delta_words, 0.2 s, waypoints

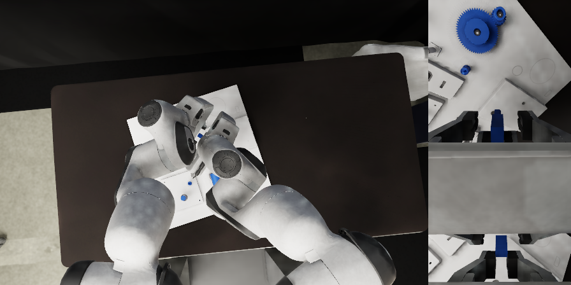R -25 1183 130, -20 93 31, 54 -16 83, 11. L -48 1186 146, 38 92 -7, 54 -16 83, 43. Camera 1285, 0 99 10, 100 0 0

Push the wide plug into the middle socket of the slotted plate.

R close 4 L right 0 close 2
